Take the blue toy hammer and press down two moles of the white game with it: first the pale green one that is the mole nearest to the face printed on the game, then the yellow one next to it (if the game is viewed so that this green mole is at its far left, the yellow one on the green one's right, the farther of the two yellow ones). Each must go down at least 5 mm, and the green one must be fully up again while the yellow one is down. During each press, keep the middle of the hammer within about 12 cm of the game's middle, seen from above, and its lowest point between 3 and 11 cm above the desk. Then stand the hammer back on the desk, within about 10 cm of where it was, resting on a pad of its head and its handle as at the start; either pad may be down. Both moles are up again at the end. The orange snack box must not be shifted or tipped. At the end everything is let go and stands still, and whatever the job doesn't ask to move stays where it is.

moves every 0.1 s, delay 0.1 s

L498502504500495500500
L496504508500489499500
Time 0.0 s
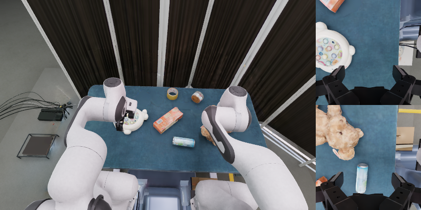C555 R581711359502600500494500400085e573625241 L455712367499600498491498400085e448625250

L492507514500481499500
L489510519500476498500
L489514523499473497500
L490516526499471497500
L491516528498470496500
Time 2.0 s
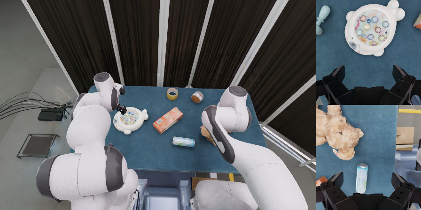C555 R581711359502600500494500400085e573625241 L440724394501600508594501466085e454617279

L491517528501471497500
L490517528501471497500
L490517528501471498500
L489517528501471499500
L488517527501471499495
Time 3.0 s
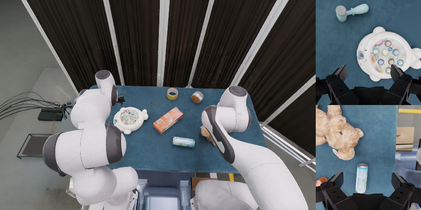C555 R581711359502600500494500400085e573625241 L433731410497599512593499538078e451618296

L485519528501472501500
L485519528501472502500
L486520528500472502494
L486520528500472502494
L486520529501472501493
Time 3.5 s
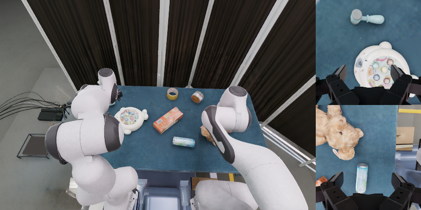C555 R581711359502600500494500400085e573625241 L429735418490599512573499568075e448620306

L486521528500472501500
L485521527500471501500
L484521527499471502500
L484521526499471502500
L486521526498472502500
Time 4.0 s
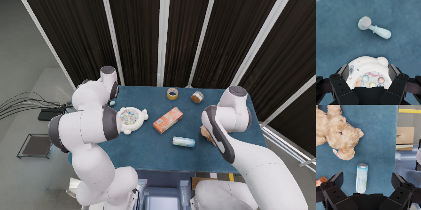C555 R581711359502600500494500400085e573625241 L424741427485598509541498591071e444624317

L487522526498472503494
L486522526498472503494
L486523526498472503493
L485523526498472503500
L485523526498472504500
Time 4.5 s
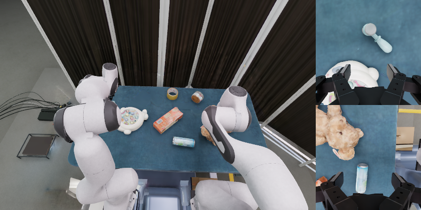C555 R581711359502600500494500400085e573625241 L421746434482598503507498600064e443630327

L485523526497472504500
L485523526497471504500
L485524527497471504500
L485524527497471503495
L487524526498473503495
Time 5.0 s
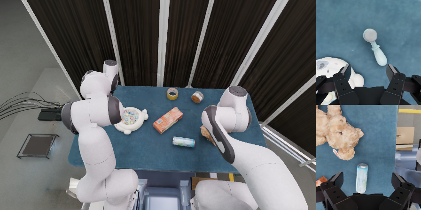C555 R581711359502600500494500400085e573625241 L416752442479598495471499596064e443638338

L491520521498479502500e511530532
L494519518498482501500e515529529
L496516516498483500500
L498514515498484501500
L498513514498486500500
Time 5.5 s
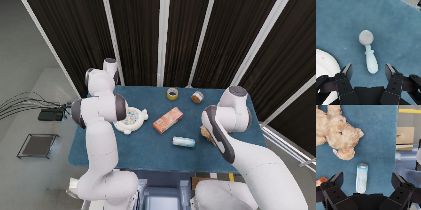C555 R581711359502600500494500400085e573625241 L413757447479597489450499587059e445645347

L498512511499489500500e515522519
L497512510499489500500e518522518
L497512509498490501500
L499512510498491501500
L500511510498492500500
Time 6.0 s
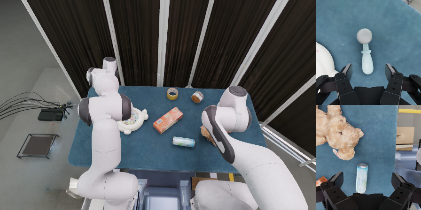C555 R581711359502600500494500400085e573625241 L412759450480597486440499580059e449650351

L499510508499494500500e511519513
L499508505499495500500e511515511
L500507503499497500500
L502506502
L502505502
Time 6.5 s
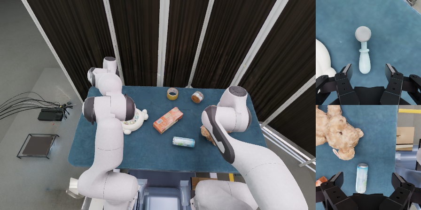C555 R581711359502600500494500400085e573625241 L412760451481597485436499577059e451654353

L500505502
L499504502
L499503501
hold
hold
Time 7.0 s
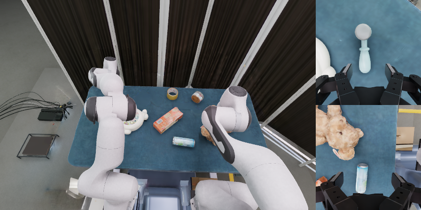C555 R581711359502600500494500400085e573625241 L412762452481597484436500577059e452655354

hold
L500498499
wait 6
L503509497
L506518495500498500500
L505532492
L504544491e517518510
L499548493e519522512
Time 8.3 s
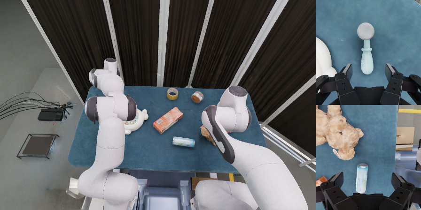C555 R581711359502600500494500400085e573625241 L413766450483597483435502576059e453657355

L494548495
L492539497501500503500
L493530499
L494519500e514516507
L494511502e517513505
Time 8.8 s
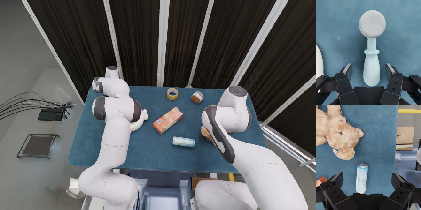C555 R581711359502600500494500400085e573625241 L412780447483597482434503575059e458663358

L494506503
L497505502501501503500
L499506501501500502490
L498506501500500502490e513511503
L496506500500500501479e514512503
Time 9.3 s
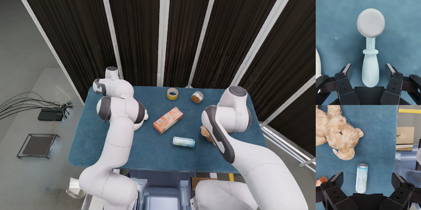C555 R581711359502600500494500400085e573625241 L412780448483597483434501575050e462665359

L496504500500501502488
L498503500500501502460
L501501501500500500461
L501499502501500499462
L501500501500499499472
